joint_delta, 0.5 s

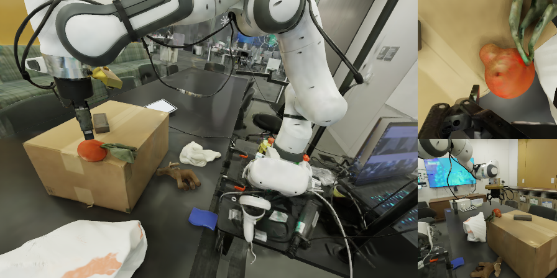R joints 19 35 10 -83 -7 118 -24, 642 316 364, -1 0 -100, -81 59 1, 87. Camera 205 647 678, 16 -83 -53, -95 -28 16

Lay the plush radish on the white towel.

R499510503513495494505499
